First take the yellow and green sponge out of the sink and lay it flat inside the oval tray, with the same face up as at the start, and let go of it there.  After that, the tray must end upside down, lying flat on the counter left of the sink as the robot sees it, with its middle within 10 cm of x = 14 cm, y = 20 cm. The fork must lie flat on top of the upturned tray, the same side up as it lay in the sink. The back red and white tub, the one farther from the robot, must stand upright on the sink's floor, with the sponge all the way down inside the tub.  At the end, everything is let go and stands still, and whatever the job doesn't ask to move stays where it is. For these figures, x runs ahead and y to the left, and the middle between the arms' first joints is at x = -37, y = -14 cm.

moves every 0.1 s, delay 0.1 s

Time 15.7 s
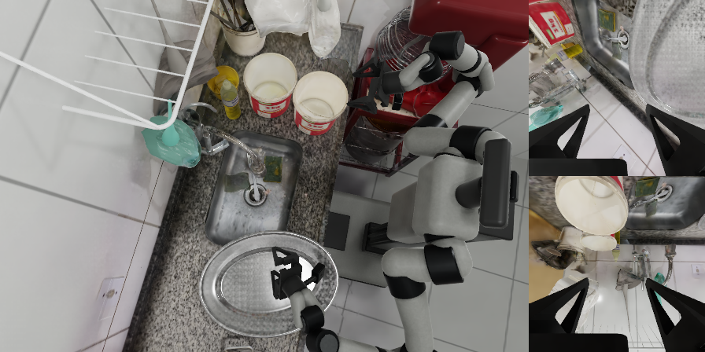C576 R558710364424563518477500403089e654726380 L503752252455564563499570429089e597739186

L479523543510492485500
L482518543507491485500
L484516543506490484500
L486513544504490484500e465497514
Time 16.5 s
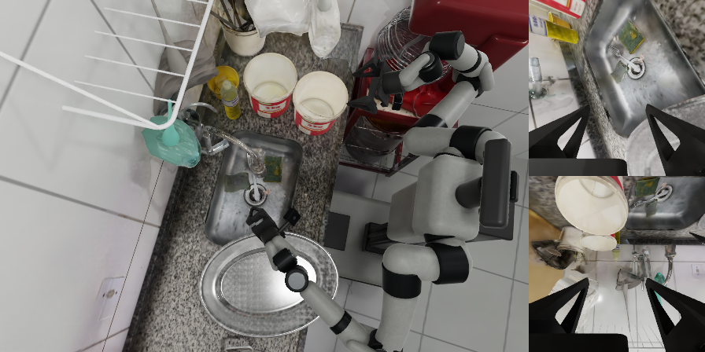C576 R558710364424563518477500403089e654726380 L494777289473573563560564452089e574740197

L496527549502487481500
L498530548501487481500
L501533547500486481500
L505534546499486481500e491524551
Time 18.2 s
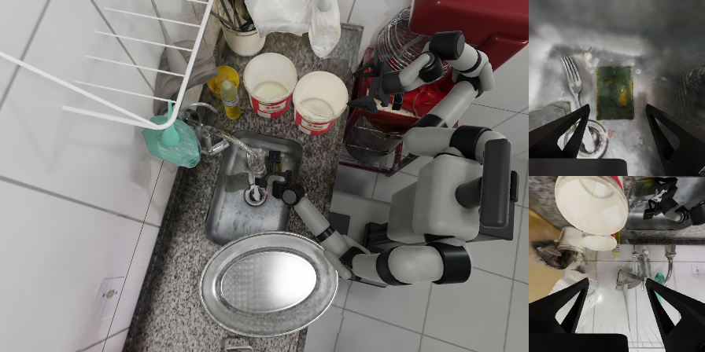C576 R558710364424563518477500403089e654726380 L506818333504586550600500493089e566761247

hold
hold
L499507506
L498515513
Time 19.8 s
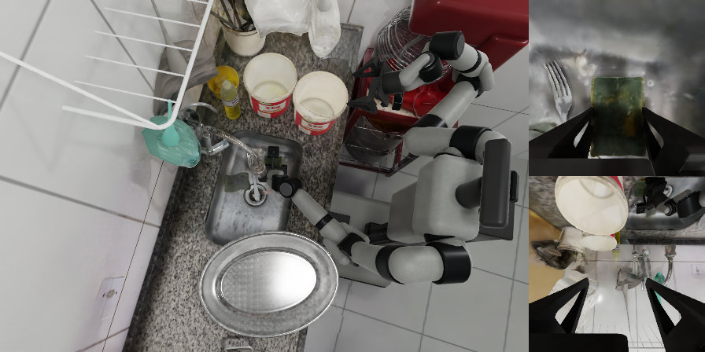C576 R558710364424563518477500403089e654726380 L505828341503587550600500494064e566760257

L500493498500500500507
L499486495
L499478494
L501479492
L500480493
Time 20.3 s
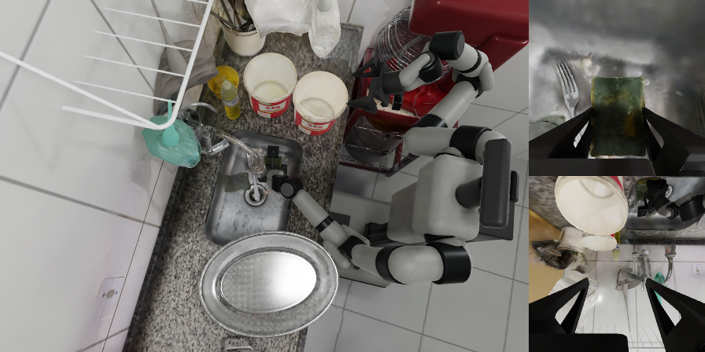C576 R558710364424563518477500403089e654726380 L505822339503586550600500495064e566761254

L499482494
L501490496
L502496499
L502499500
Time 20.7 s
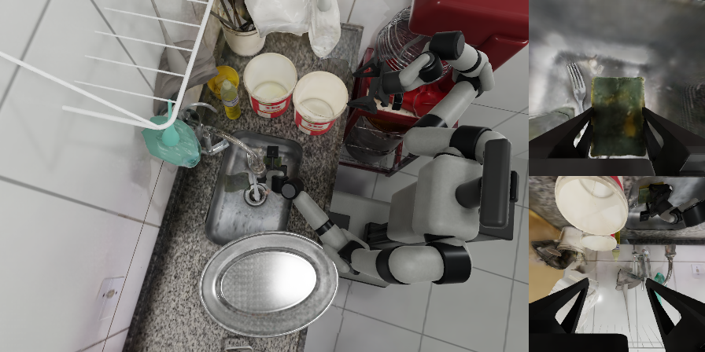C576 R558710364424563518477500403089e654726380 L504817337502586550600500495064e565761252

L502499501
L502499501
hold
hold
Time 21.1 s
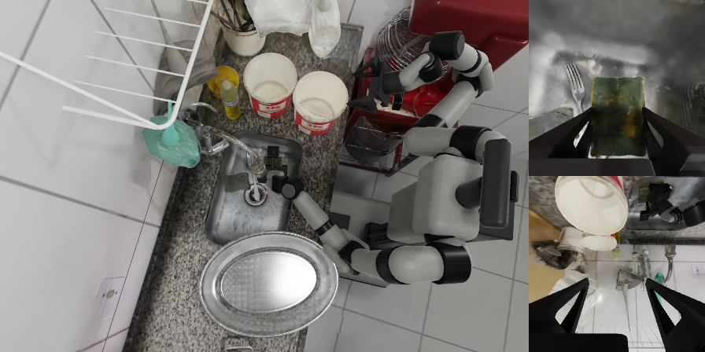C576 R558710364424563518477500403089e654727380 L505818338503586550600500495064e565761250

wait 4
R503497503495498504500 L497493487502499500500
R506493507491497507500 L494486474504498499500
R507490513486496511500 L489481457505496499500
R507487513483494514500e494536486 L489482447505494498500
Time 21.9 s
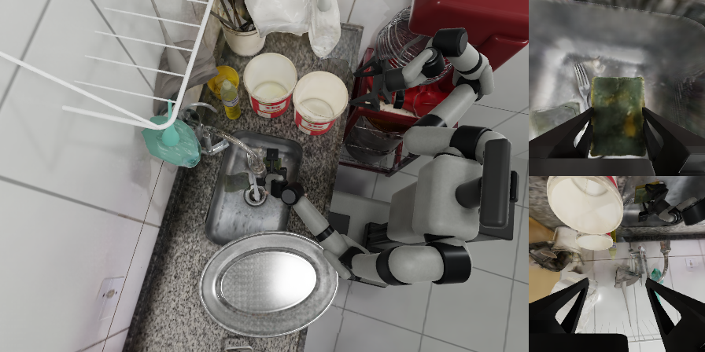C576 R559709365419558507483487402089e654733377 L502810330502583555600500496064e567761243

R503489511482494517500e488542484 L491478444506494498500
R499488507482494519500 L491475444506495498500
R491495501483493518500 L491469448505495498500
R484499497483492518500 L492465452504495499500
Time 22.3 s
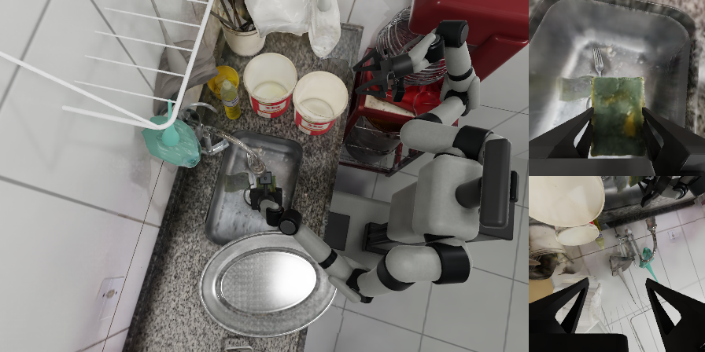C576 R559706369409540488495463407089e650746371 L498800311500578562600498503064e571762230

R474502489483491517493 L493460457503496500500
R468504484483490515493 L492460457501495500500
R460508477484487510488e461525483 L492467454499495500500
R456510474485485506492e463517488 L492474451498494500500
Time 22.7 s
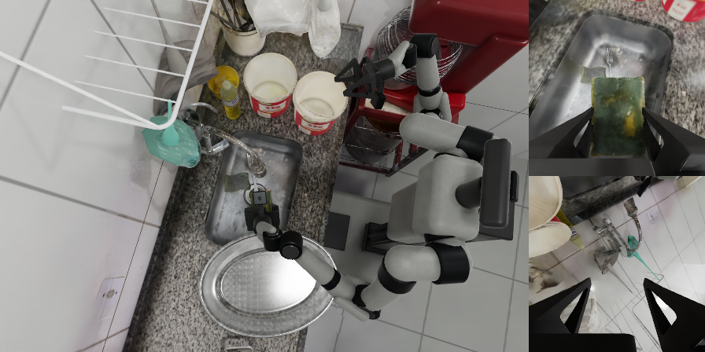C576 R545710363407514465520440422079e633761363 L494780292495576565600498510064e573759217

R454514469488484500488 L495491444496494499500
R456515466489483496493 L498502440494494499500e513484464
R460517463492483492489 L501514437493494498500e518484463
R464520459495484489493 L500518435492494500500
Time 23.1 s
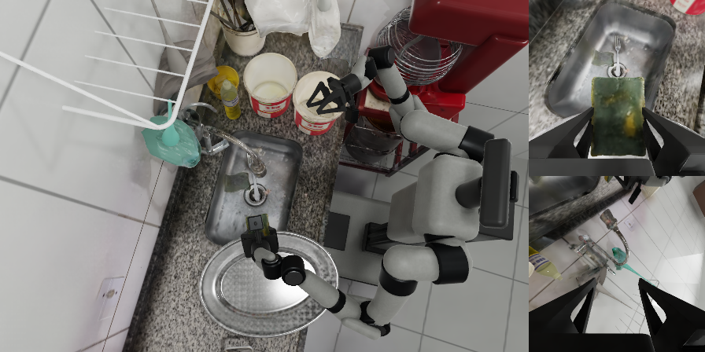C576 R527718348420512442533427440063e621763363 L493778268491580559598497518064e577755207

R471520452499485487489 L502521437493494500500
R476521450501487486493 L507526442494495498500
R485521447503489487489 L507526448495495498500e521491480
R490522446504492488493 L506525453495495498500e518489482
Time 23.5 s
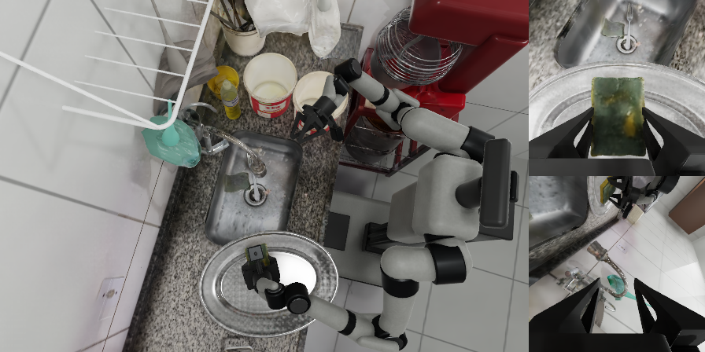C576 R519725329435522427531420448050e614759368 L493784248487584553597499525064e585753200

R496523444504493488490 L504521465495497499500
R500522442504494489494 L502519474497497500500
R503526446503495489492 L501516487
R506529447502495489495 L500513491e503497496
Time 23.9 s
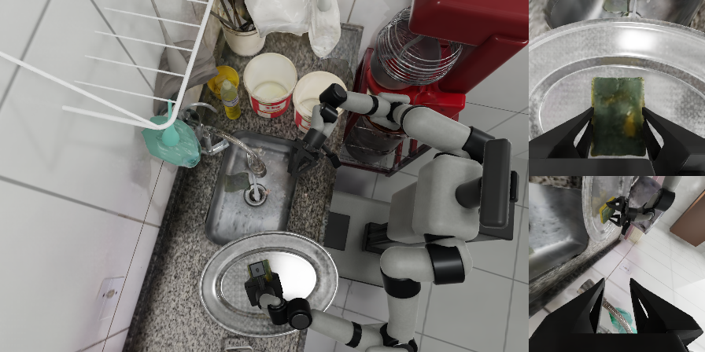C576 R518737303450538422520418447037e609759367 L495792236487586549596499529064e589750195

R507536452499495489500e494517473 L499507496499499501514e500495495
R506540457497495489500e497520468 L499504497
R504549464494494487500 L500503498500500500522
R506555467493493486500 L500502497500500500514
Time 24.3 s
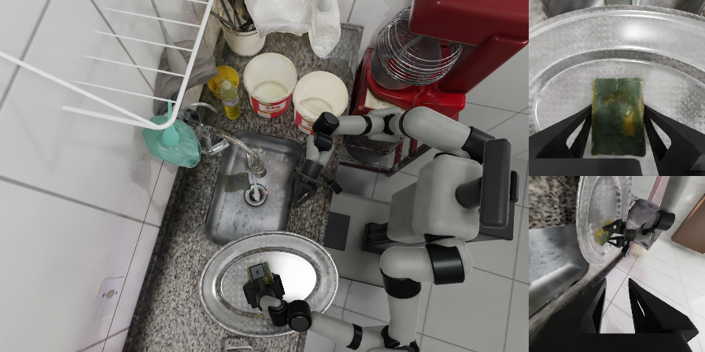C576 R520750287461542418513414450034e607763359 L494793235485586548596500529079e590750194

R504555476491493486500 L499502497500500500508
R506554479489492486500 L499502497
R506550486491493487500 L499494498
R508543487492493488500 L500487498
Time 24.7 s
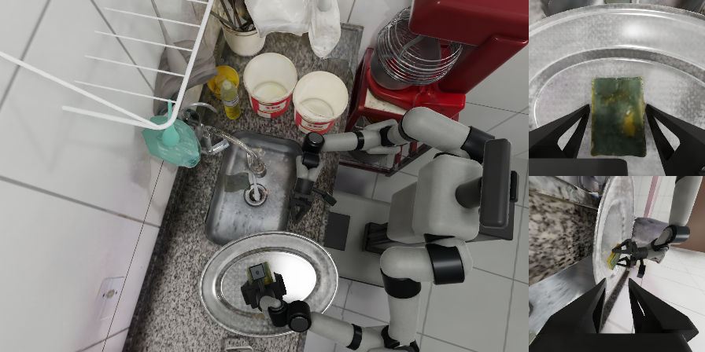C576 R522773278478538410499408461034e606767351 L494793235486586548596499529089e590749194

R507530491493495492500 L500480499
R504522493495497494500 L500477501e497487492
R502508496497498497500 L501480501e496486491
R500503498 L500481499
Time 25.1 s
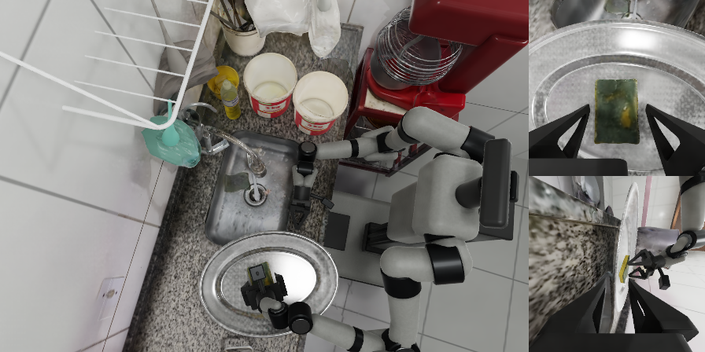C576 R525785275488532406490406469034e604769346 L495786235487586549596498529089e589747192

L499489500
Re499497506 L500496501
Re499497506
hold
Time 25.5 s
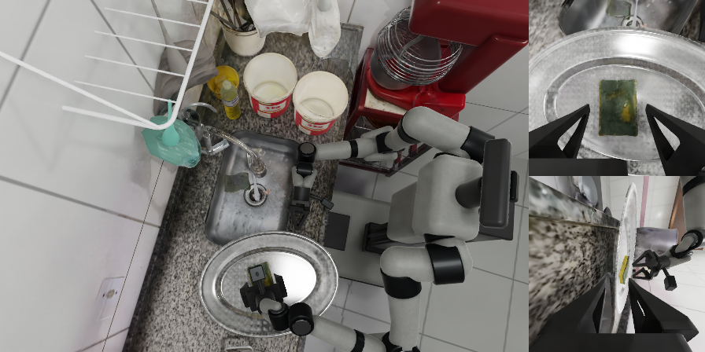C576 R525785274489531406491405470034e604768346 L494783234485586548596500529089e588745191

hold
hold
hold
hold
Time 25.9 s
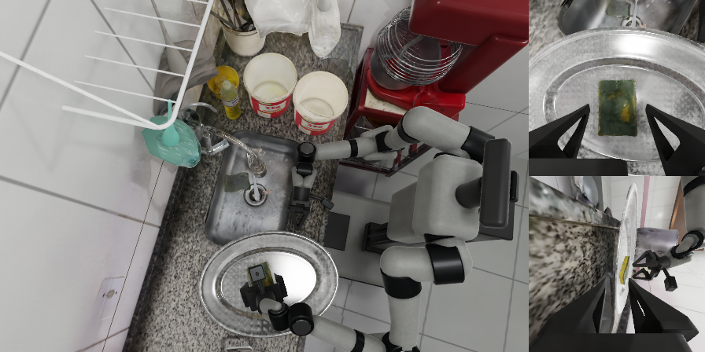C576 R525785275489532406491405469034e603768347 L495783235486586548596499529089e588745191

hold
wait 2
L500508501500501500500
L499516501500503500500
L499524500
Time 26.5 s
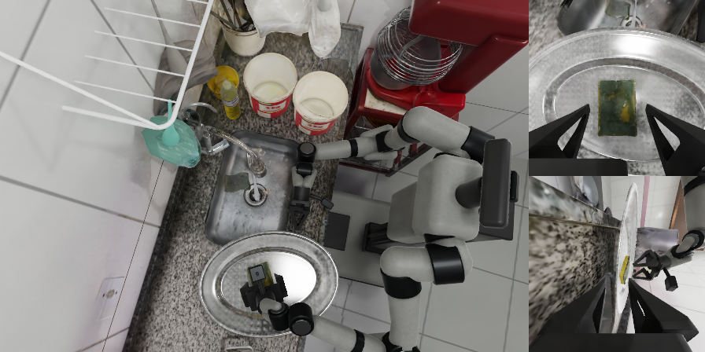C576 R525785275489532406490405469034e603768347 L495785235488586549596498527089e588745191

L498526498499501501500
Re499496508 L498520499
Re499495510 L499516500
L498509499500500501487
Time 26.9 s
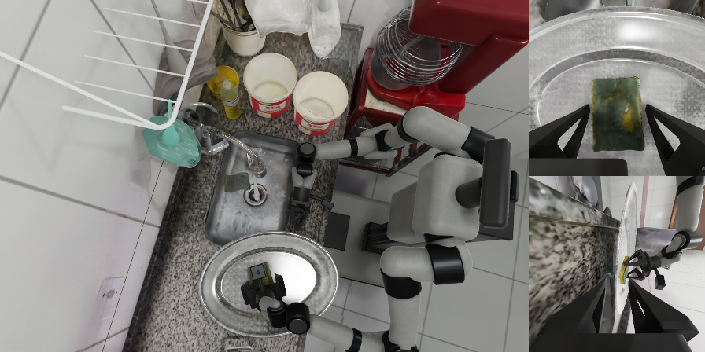C576 R525785274489532406490405469034e603767348 L495792235488587548597499526089e588746192

L499505499500500500487
L499503499500500500493
L500503499
L499503499
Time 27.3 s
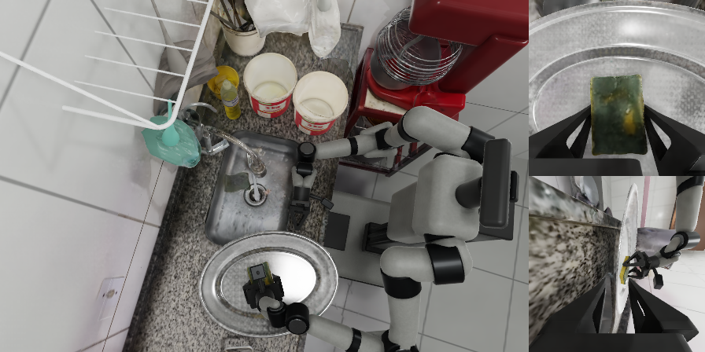C576 R525785275489532406490405469034e603767349 L495793235488587548597499525075e588746192

L499503499
L500503500500499500485
L500502500500499501485
L500501500500500501491
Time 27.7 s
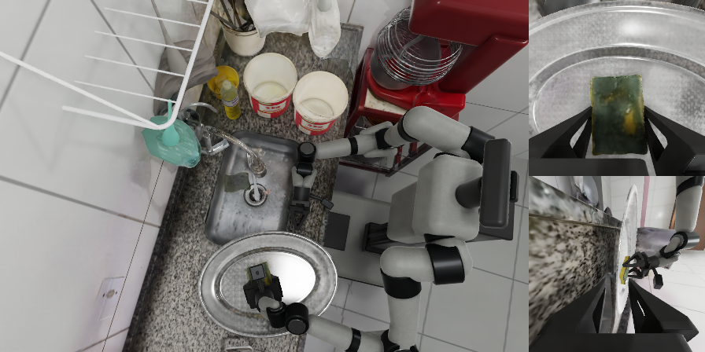C576 R525785275489532406490405469034e603767349 L494793235487587548597500526065e588746192

Le500497498
hold
hold
R499503489 L502501500500500499506
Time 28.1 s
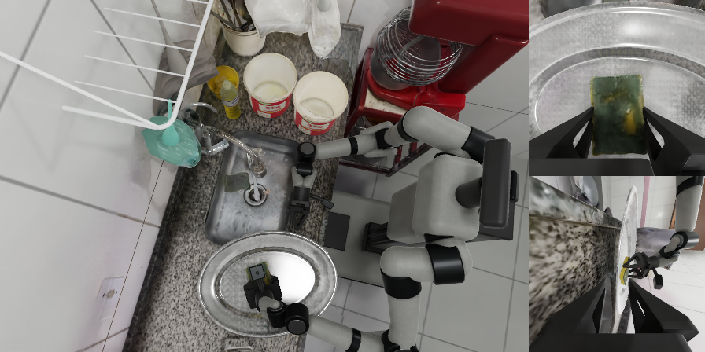C576 R525785275489532406490405469034e603767348 L494793235486586549597501526065e588746192

R498506479499501499500
R497507469
R497508465
R498508472 L495488499500499500500
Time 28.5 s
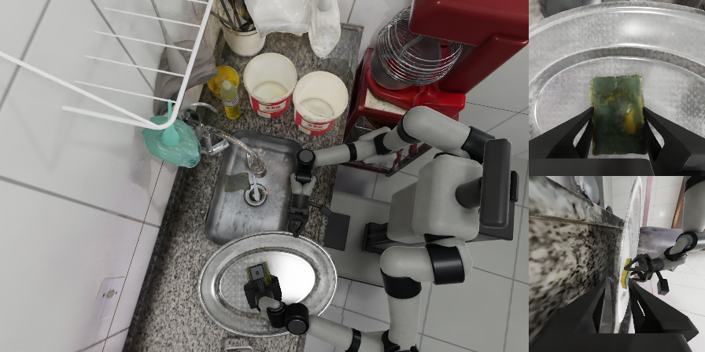C576 R524788267488533406490406468034e602768344 L494793235487586549597500526065e588746192

R497503479 L489475499501498500500
R497500490499500500466 L481457497501496501500
R500499495499500500466e498498502 L473443495501495502500
R500499498499500500481e499498505 L470435493501495503500
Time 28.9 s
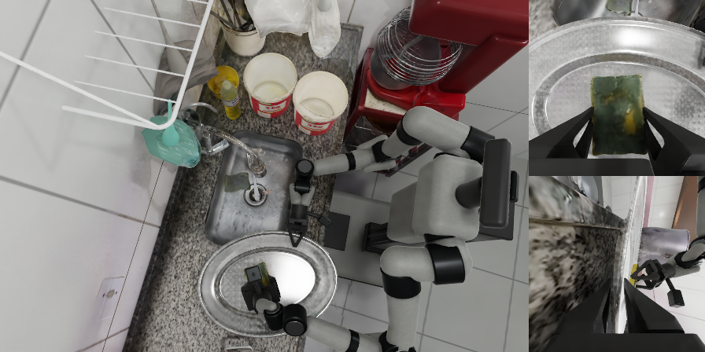C576 R523790260488532406490405469011e600769339 L491786234487586549595497530065e585743191

L470435493502495503500
L470436488501493503500
L472436487501493503500e477461494
L473435485502494504500e480457493
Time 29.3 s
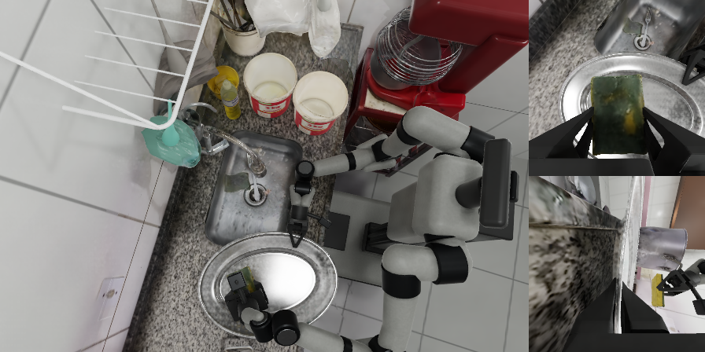C576 R523790260488531406489405471004e600769339 L480760230481584550593498538065e575732190

L474437481501493504500
L475437478500493505500
L477438479501494504500
L479438476502494505500
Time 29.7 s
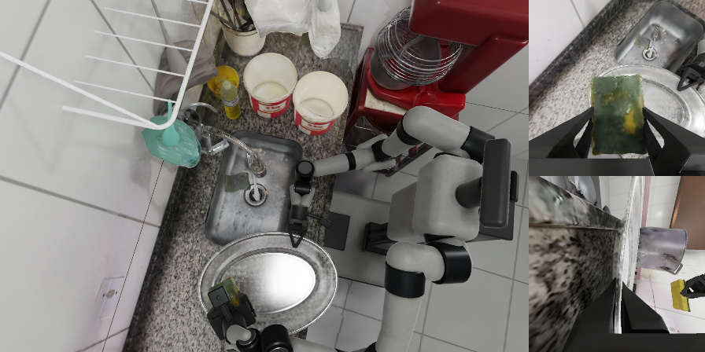C576 R523790260488531406490405470004e600769339 L471742223474583549589501545065e569719189

L481437473502494505500e493456499
L484440472502495505500e495454500
L486439471501495506500
L489446476501497505500
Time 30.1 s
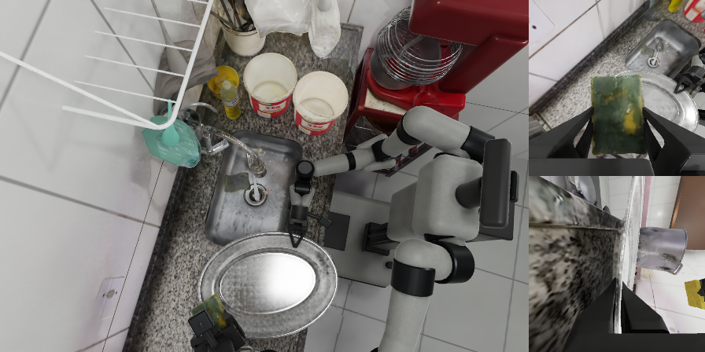C576 R523790260488531406490405470004e600769339 L465723212468581549585502552065e566705189

L493455482501499504500
L496473491501499503500e500481502
L498487500e502488500
L499493502
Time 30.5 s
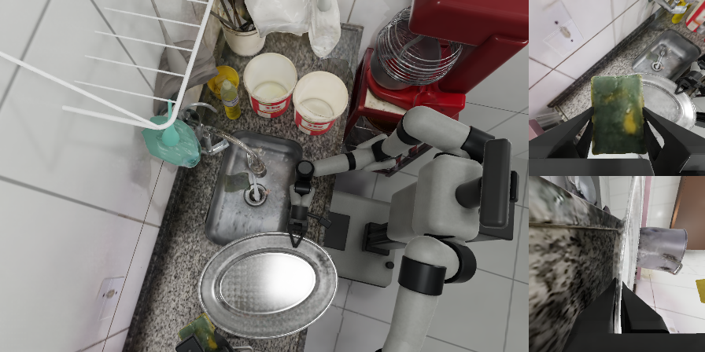C576 R523790260488531406490405470004e600769339 L463710206464579549583504555065e565696190

L499492500
L500493500
L500494501
L499495500
L499496501
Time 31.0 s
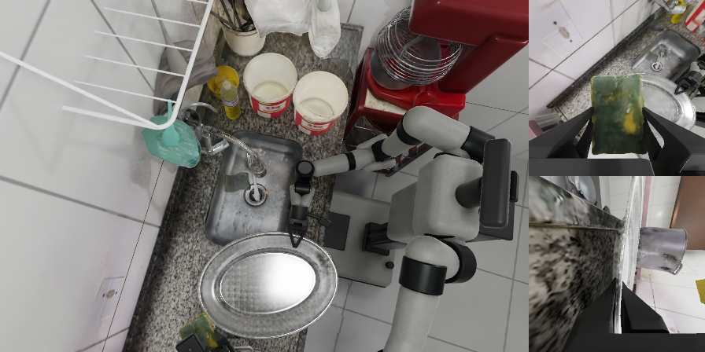C576 R523790260488531406490405470004e600769339 L463710206464579549583504555065e565695190

L500497501
hold
hold
hold
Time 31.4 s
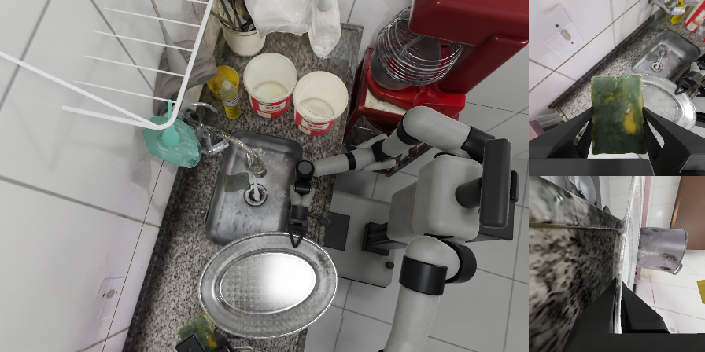C576 R523790260488531406490405470004e600769341 L463709206463579549583505555065e565695190

R502492501501499498497
R503483502501499496497
R505472504501498493497
R504461504500497491497
R505451505501497489497
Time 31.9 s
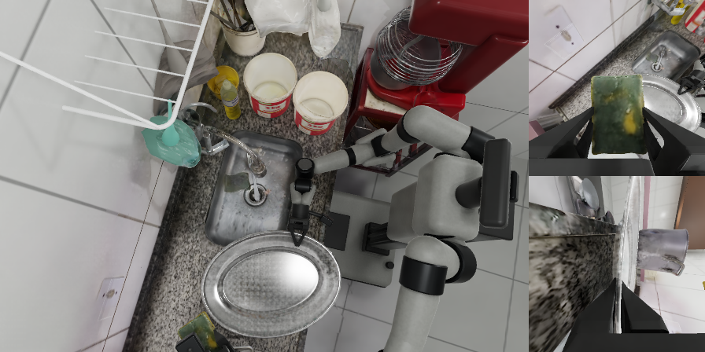C576 R525784261495536407481408466004e599765347 L463708206463579549584505555065e565695190

R505445506502498488497
R507438507502498486497
R508433507503498484497e488476526
R508428506504499483497e487476521
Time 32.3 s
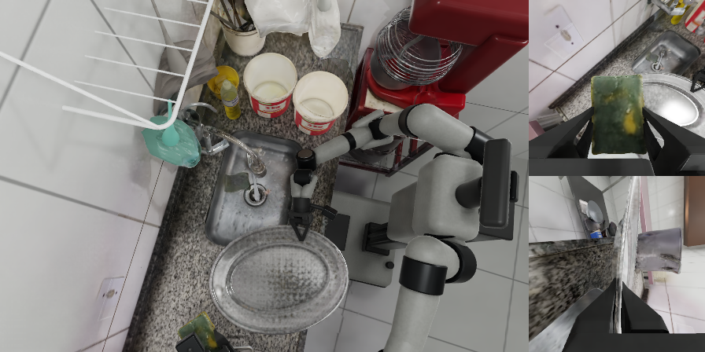C576 R527768265503543410464416459004e595757358 L463709206463579549584505555065e565695190

R510427504505500482497
R510430503507501482497
R510433502508502482497
R511437501508503482497
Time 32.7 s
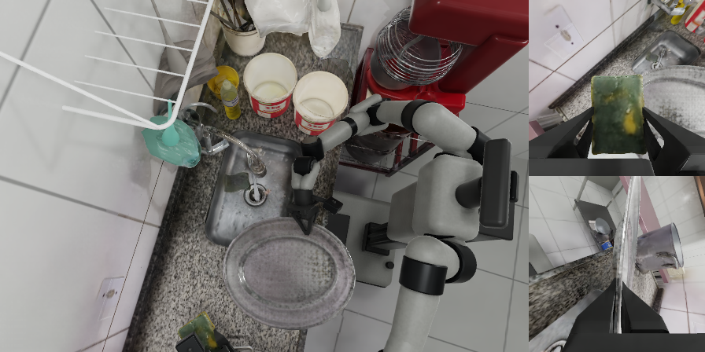C576 R529744267514551415442435452004e589746366 L463709206463579549584505555065e565695190

R510439501509505483497
R509444501511507484497
R511447499511507484497e475442508
R511450498511507485497e477437506
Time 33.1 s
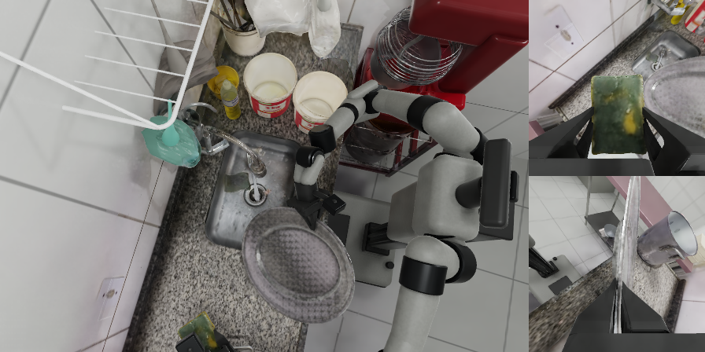C576 R531725269520559422422462451004e579731369 L463709206463579549584505555065e565695190

R509455498513509485497
R507463500514511484497
R508465499513511484497
R510469498512510484497e491446490
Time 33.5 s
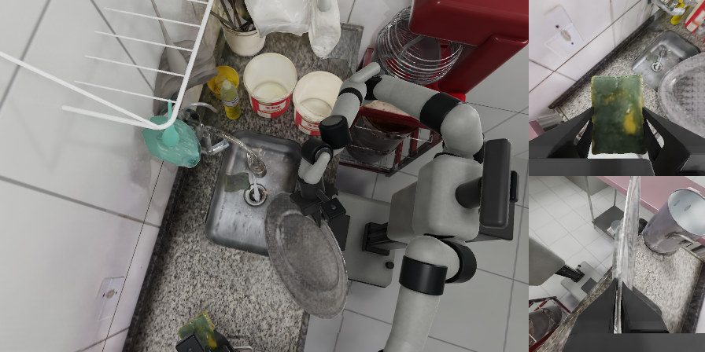C576 R533710270523569431409490460004e572709369 L463709206463579549584505555065e565695190

R509472498511510484497e495446489
R507479499511511483497
R505484499509512482497
R507489497505511479497
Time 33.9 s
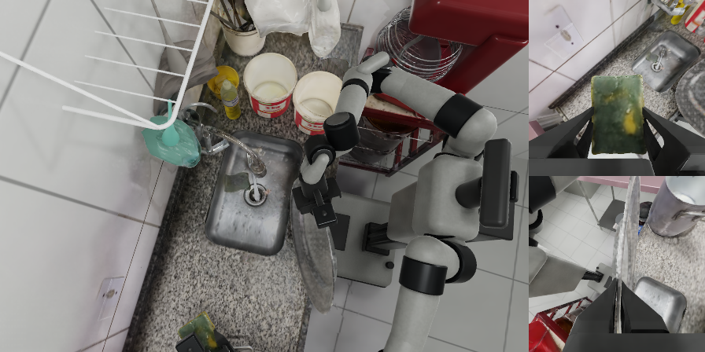C576 R534701271528573438404520480003e569690364 L463709206463579549584505555064e565695190

R508493496502509477497e498481489
R506499495498508476497e497493492
R501503496496510478497
R499513494493510478497
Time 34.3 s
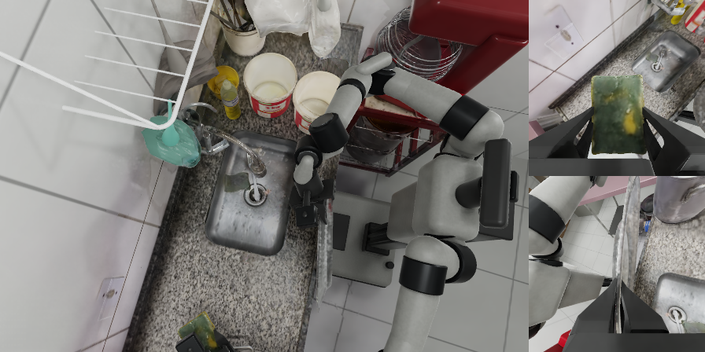C576 R534701270539565435411545492004e568687360 L463709206463579549584505555064e565695190

R499521492490509477497e491539497
R499531490489509477497e493551497
R499537489489510478497
R499543485488511480497
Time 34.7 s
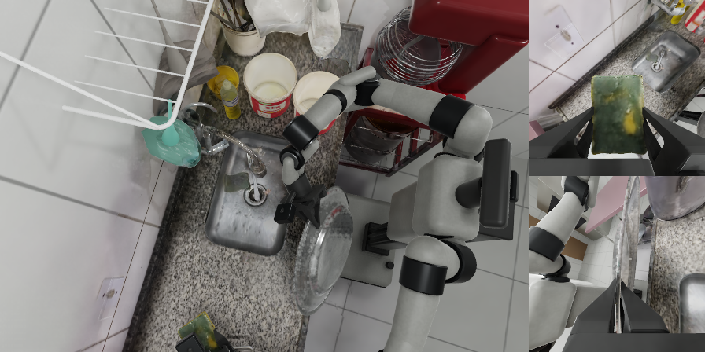C576 R530715268541545420428569502004e566706359 L463709206463579549584505555064e565695190

R500544482486511480497e510562497
R500541480486513481497e517542505
R497538481487515482497
R494533483488517483497
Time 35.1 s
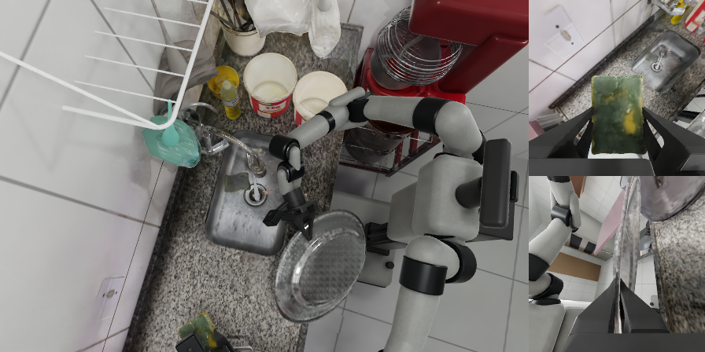C576 R528733261533526409444583504004e569726358 L463709206463579549584505555064e565695190

R494530481487517483497
R491525486487517484497
R489521488485516484497
R481518495485516484497
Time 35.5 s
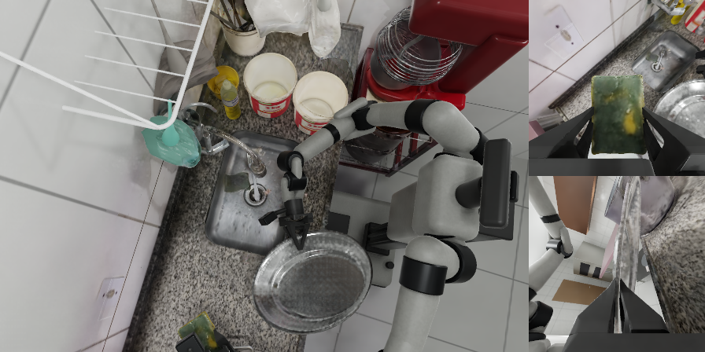C576 R522750255508507401465594504004e578742358 L463709206463579549584505555064e565695190

R473515501485517485497
R465511509484518487497
R457506515483518488497
R452505521484518490497
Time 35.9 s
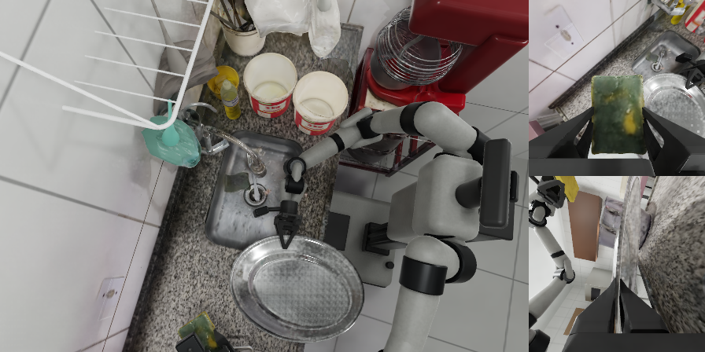C576 R510761258484496401481598499004e584751355 L463709206463579549584505555064e565695190

R450503523485517492497
R449502522487517494497
R450502520489517496497
R455499512491515498497
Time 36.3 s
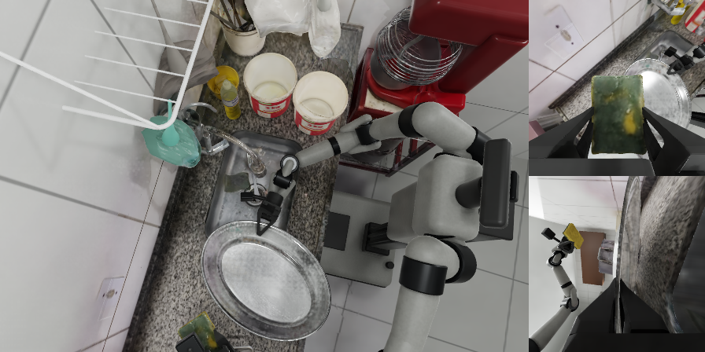C576 R488771270455488411492599491004e582754349 L463709206463579549584505555064e565695190

R458498507493513500497
R468495501494510501497
R474489498495508502497
R485485497496503502497
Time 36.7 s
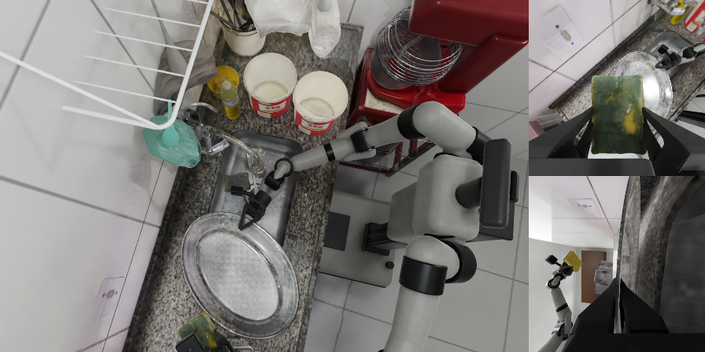C576 R476777273442488419493599490004e579754343 L463709206463579549584505555064e565695190

R493485497496501502497
R497484498496500502497e499502496
R498485498496499502497
R499485497496499502497
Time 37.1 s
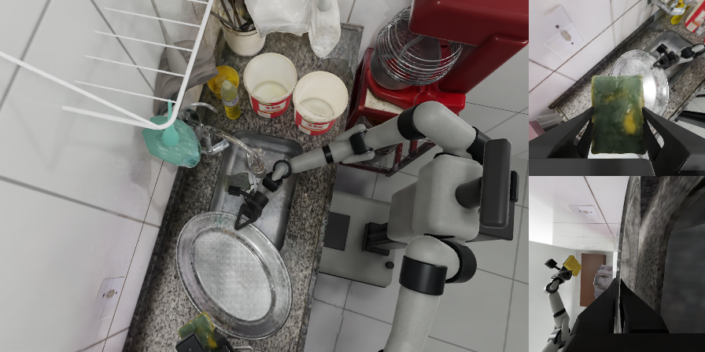C576 R473776274440488421492599491004e578754342 L463709206463579549584505555064e565695190

R499485496496499502497
R499486496496499502497
R499487497496499502497
R499491499
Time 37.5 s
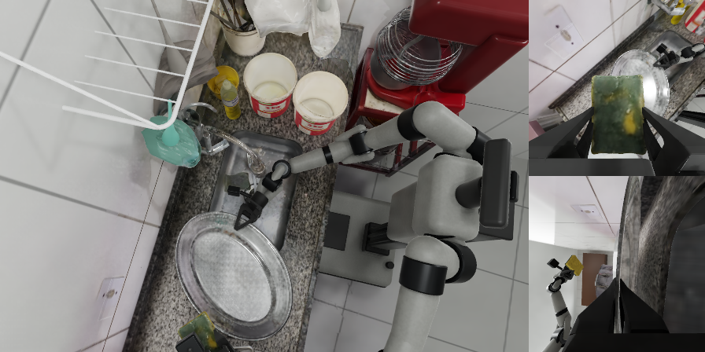C576 R473774272441485421491599488004e578754341 L463709206463579549584505555064e565695190

R499496501
R499499502
hold
hold
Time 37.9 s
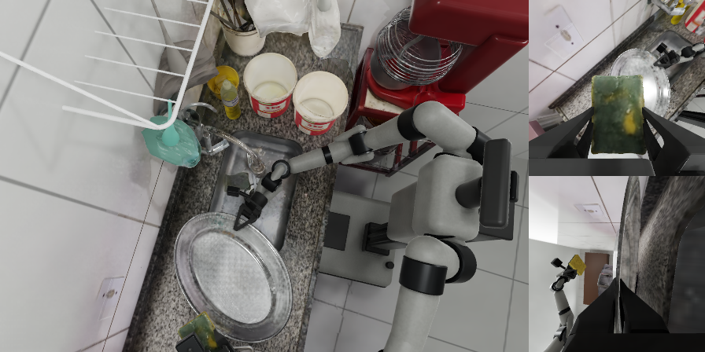C576 R473773273441484421490599487004e577754341 L463709206463579549584505555064e565695190

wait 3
R506506500500499499497
R511511499500497499497
R515516499500496500497
R516519499501496499497 Le503490500
R511522499504498497514 Le503488500
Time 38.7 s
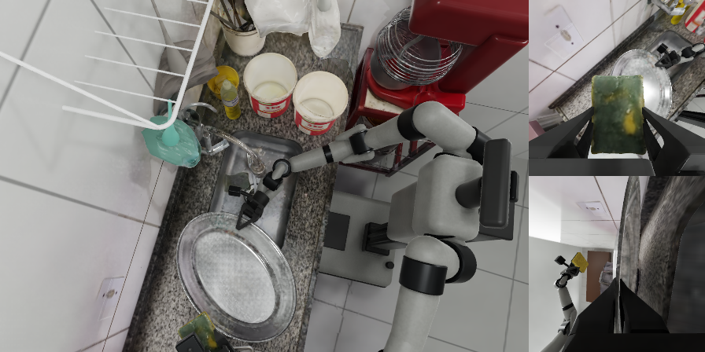C576 R475774273443481420490598484004e578754342 L463709206463579549584505555064e565695190

R507522498506499497507 L500498498
R504523499508499496513 L499494498
R504529499510499494506 L500498500
R504531500511499494506
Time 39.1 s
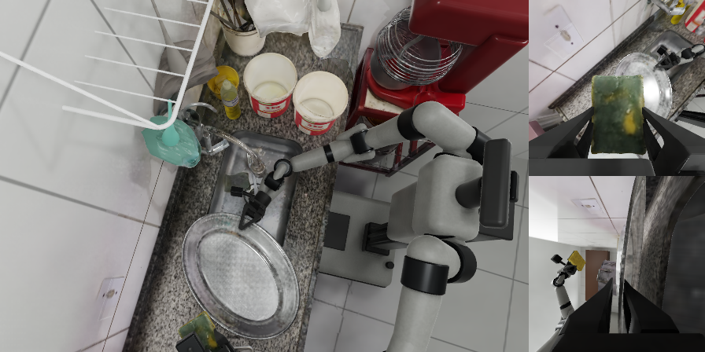C576 R477777273444485419493599487016e578754342 L463709206463579549584505555064e566693190

R505531499511499494500 Le503490501
R504530498511499494510 L498514505500499499500e502495500
R503530499511500494510 L497524509499498498500
R503528499510499494511 L497540516498498497500
